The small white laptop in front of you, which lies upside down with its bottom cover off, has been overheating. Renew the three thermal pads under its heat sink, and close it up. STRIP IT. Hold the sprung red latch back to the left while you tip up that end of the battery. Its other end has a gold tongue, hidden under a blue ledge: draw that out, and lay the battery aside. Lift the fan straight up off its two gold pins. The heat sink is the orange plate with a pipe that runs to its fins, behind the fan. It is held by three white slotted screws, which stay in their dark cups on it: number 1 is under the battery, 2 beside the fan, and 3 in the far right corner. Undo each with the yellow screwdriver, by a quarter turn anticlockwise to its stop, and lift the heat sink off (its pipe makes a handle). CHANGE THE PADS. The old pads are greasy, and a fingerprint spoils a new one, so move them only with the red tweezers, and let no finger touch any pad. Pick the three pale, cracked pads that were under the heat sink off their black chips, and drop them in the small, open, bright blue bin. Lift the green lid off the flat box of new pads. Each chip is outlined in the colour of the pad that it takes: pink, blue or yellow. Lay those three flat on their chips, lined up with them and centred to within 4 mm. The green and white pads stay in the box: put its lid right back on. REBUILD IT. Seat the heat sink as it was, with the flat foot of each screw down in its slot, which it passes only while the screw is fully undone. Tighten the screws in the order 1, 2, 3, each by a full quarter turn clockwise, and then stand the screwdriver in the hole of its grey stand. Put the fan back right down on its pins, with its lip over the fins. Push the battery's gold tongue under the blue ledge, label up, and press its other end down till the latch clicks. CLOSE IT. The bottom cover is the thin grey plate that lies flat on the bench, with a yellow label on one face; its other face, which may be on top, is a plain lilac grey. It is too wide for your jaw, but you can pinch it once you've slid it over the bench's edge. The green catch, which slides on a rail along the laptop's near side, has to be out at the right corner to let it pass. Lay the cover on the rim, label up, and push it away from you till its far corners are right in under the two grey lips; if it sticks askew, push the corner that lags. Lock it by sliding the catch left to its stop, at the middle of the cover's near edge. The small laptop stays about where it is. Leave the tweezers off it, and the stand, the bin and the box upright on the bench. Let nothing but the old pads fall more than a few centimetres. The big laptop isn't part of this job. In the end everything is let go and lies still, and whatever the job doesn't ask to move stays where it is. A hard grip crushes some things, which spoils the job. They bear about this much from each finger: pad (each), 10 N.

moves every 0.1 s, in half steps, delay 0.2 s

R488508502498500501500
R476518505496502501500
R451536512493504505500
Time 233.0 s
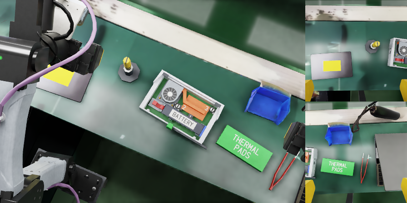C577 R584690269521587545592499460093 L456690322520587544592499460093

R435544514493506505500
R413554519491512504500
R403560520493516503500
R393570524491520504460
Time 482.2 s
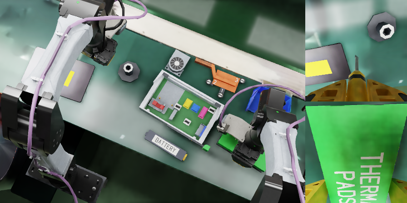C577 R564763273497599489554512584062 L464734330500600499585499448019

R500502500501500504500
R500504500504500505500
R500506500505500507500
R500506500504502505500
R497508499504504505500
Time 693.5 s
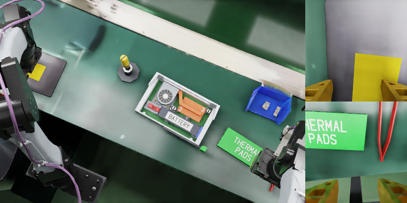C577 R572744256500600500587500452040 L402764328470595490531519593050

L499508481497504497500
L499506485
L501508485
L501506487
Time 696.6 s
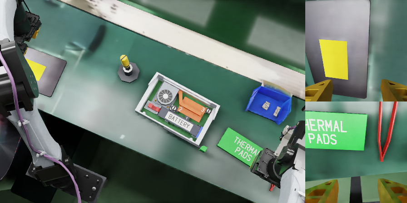C577 R572744256500600500587500452040 L409753345493598484536517592050

L508520499494496500500
L508518499494496500500
L507516502494496500500
L507516502494496500500
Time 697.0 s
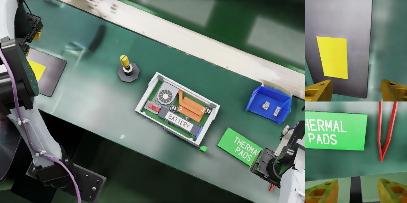C577 R572744256500600500587500452040 L409754345494598483536518592050

L506516500494498500500
L507512502
L505508502
L503502503
L499496503
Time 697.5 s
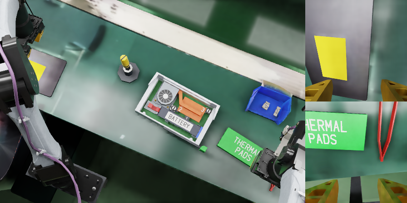C577 R572744256500600500587500452040 L410756344494598481535520591050

L498494501
hold
hold
hold
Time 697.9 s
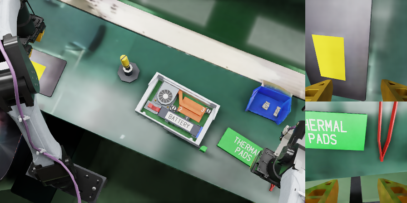C577 R572744256500600500587500452040 L411756345494598480535520592050

hold
L496512501
L496524501
L494538502
L494550502
L494554500
L492548501
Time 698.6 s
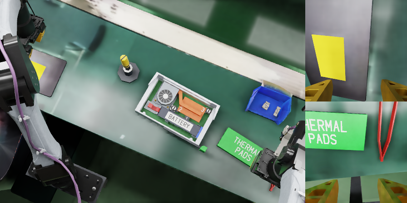C577 R572744256500600500587500452040 L411757345495598480535521592050

L491538505
L491534505
L493534503
L494534500
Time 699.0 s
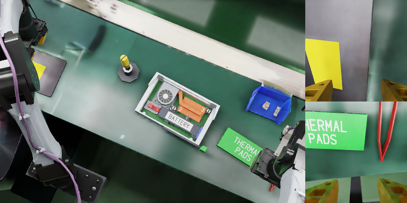C577 R572744256500600500587500452040 L411762345495598480535521591050

L494534500
L494532500
L494528500
L494524500
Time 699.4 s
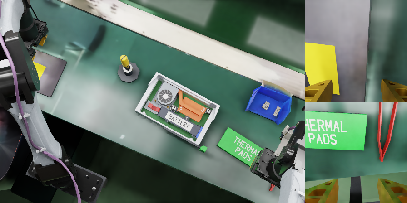C577 R572744256500600500587500452040 L411764345495598480535521591050

L494522500
L496522500
L495520498
L496518500
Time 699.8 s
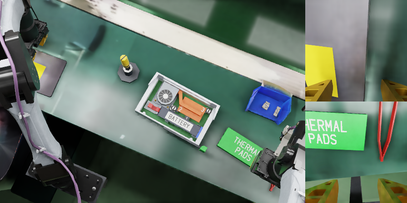C577 R572744256500600500587500452040 L411765345494598480535520592050

L496510501
L496508501
L496508501
L496508501
L498508501
L498508501
L498508501
L497508499
L498508501
L497508499
L497508499
L495502493
L493498488
L491496482
L489492478
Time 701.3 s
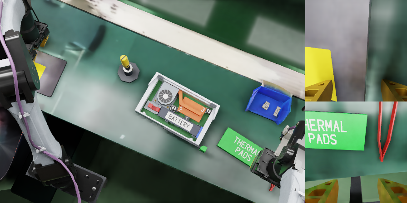C577 R572744256500600500587500452040 L411766345494598480535520592050

L486490469
L483492462
L479490452
L480490448493500503500
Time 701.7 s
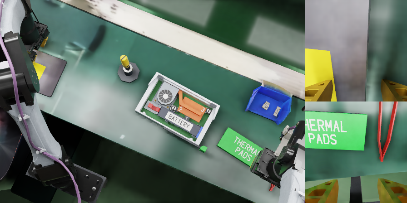C577 R572744256500600500587500452040 L410766344494599484535517592050

L480490443493500503500
L480490443491502504500
L480490441488502502500
L478488438486502503500
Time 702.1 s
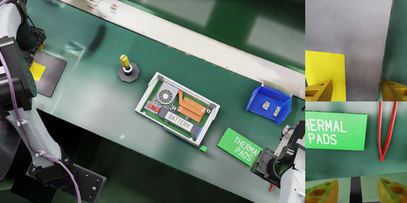C577 R572744256500600500587500452040 L408766341495599487535514593050

L476488432486502503500
L476488428484502504500
L476488428484502504500
L480488431484502504500
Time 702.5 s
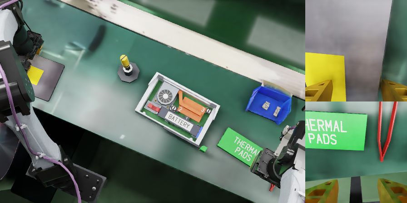C577 R572744256500600500587500452040 L407767338496599488535513593050

L500500500500500500500
L500500500
hold
hold
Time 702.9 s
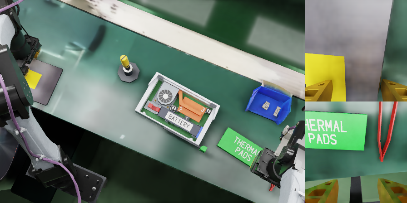C577 R572744256500600500587500452040 L406767335496599489535512593050

L499496503
L499494503
L499492503
L498490501
L495490493498500501500
L494490485496500501500
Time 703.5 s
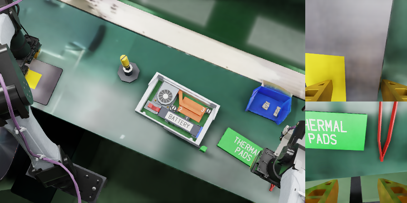C577 R572744256500600500587500452040 L406767335496599488535512593050

L493490475494500502500
L490490468491500504500
L488490458489500504500
L484488448486500503500
L483488440484500504500
L480488433482500505500
L483488434481500505500
L486488435481502505500
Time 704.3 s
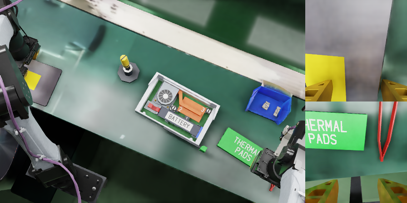C577 R572744256500600500587500452040 L405767334496599488535512593050

L488488442481502505500
L489488444482502505500
L490488446482500505500
L492488447482500505500
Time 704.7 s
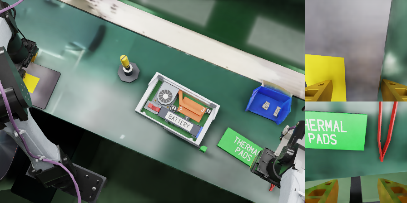C577 R572744256500600500587500452040 L404766332496599488535513593050

L493488449482500505500
L493488449482500505500
L495488453484500504500
L497488458484502502500
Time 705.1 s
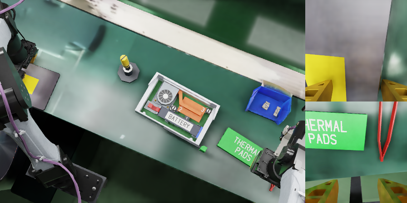C577 R572744256500600500587500452040 L403766331495599487535514593050

L499490464485502501500
L502490471489502500500
L504492481493502498500
L505492490
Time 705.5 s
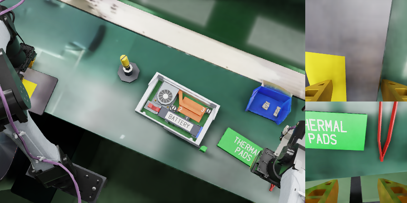C577 R572744256500600500587500452040 L402766327493598482534520592050

L505492496
L503494503
L501494513506500500500
L499496515509498501500
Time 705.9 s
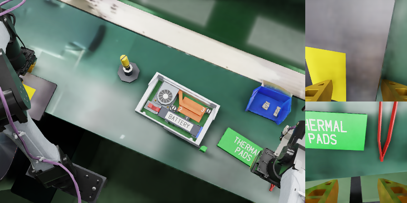C577 R572744256500600500587500452040 L403766324494597477535524590050

L499496515509498501500
L499496515509498501500
L499496515509498501500
L499496515507498502500
L499498515506498500500
L499500515506500500500
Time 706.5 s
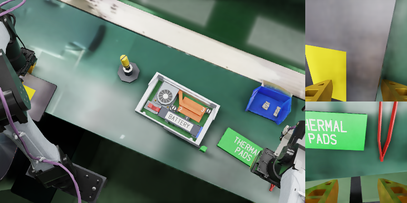C577 R572744256500600500587500452040 L403765324493597477535524591050

L499500515506500500500
L502500516502500499500
L504498516498500501500
L503496514
L503496507
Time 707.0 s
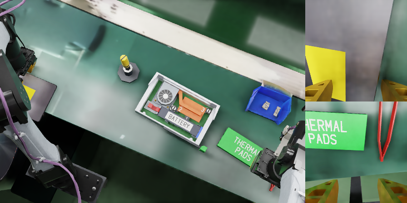C577 R572744256500600500587500452040 L402765325493597478535523591050

L506500498493498498500
L507498497493498498500
L507488497493498498500
L507478497493498498500
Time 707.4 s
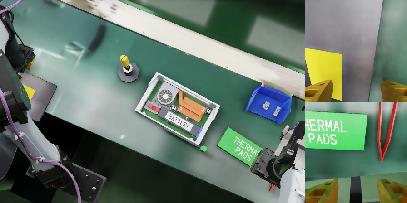C577 R572744256500600500587500452040 L402764326493598480535522591050

L507466497493500498500
L507456495493500498500
L497452482506484493500
L486448469517468489500
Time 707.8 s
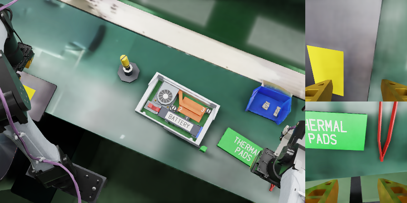C577 R572744256500600500587500452040 L402761326493597479534522591050

L475458447532444483500
L469474431540428476500
L477494430544420470500
L483502444550418468500
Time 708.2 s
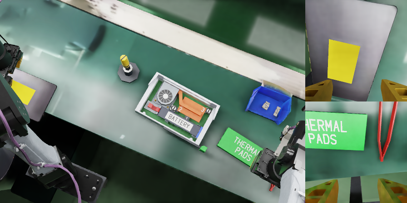C577 R572744256500600500587500452040 L397753318501600491513509599050

L492508456554416466486
L496510463555416464486
L501506474553418460492
L502502484553420458500
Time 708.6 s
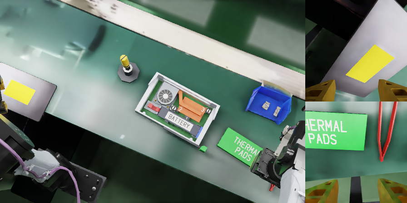C577 R572744256500600500587500452040 L394753303514598517467488594037

L501494497551426459500
L498484507549432460500
L490472519547440460500
L485464523546444459500
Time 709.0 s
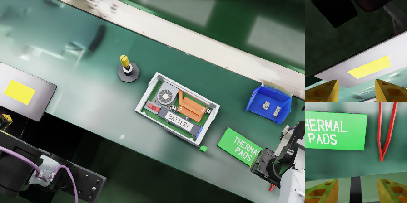C577 R572744256500600500587500452040 L394754297519588544430481569036

L491472521542446447500
L499482515538448436500
L509502512530448418500
L518512508525450403500
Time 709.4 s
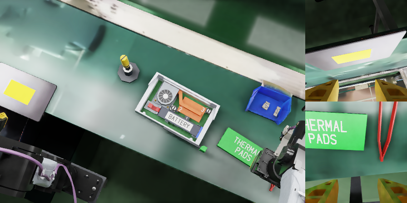C577 R572744256500600500587500452040 L391750297518574565410485542036

L522514507521452393500
L520508507518454390500
L513506510515456389500
L513506510512458386500
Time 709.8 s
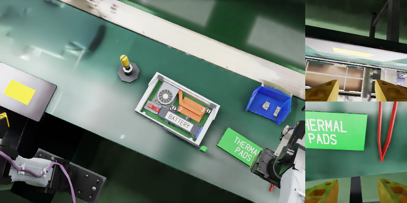C577 R572744256500600500587500452040 L392755296531558576405525520036

L511508511508458383500
L510508509506460382500
L508508510503462385500
L505510509501466386500
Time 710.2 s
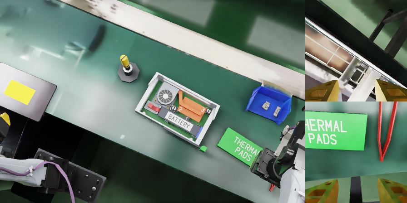C577 R572744256500600500587500452040 L393760296540538583425566506036

L504508509500470395500
L502508510499472402500
L503504507497476413500
L501504508497480420500
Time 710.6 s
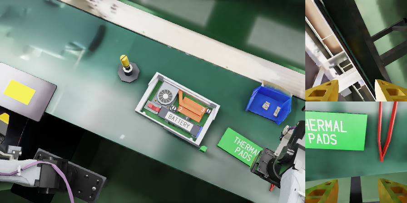C577 R572744256500600500587500452040 L393765297542523588454589499036

L500500506497484431500
L502498506498486439500
L504492505498488449500
L503490503497490458500
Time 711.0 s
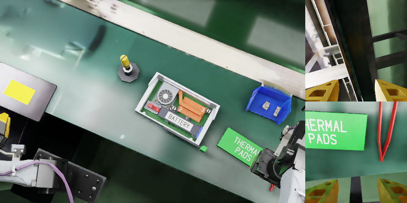C577 R572744256500600500587500452040 L392768298541513590479598496036

L503490503496492463500
L503490503497492465500
L503490503498492467500
L503490503499492468500
